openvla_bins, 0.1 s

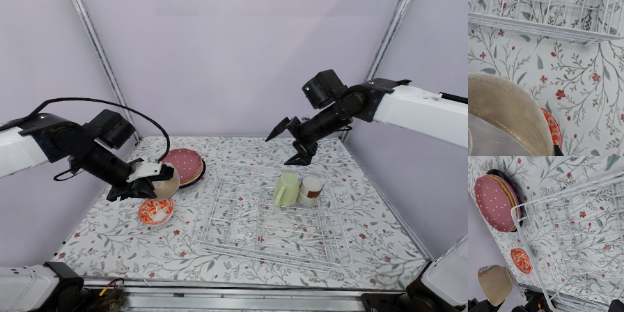R 130 -16 523, -60 43 68, 65 76 9, 86. L -220 104 480, 44 61 66, 5 72 -70, 4. Camera 579, -1 -77 -64

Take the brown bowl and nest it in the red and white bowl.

133 129 132 124 140 122 235 121 133 132 128 119 139 0
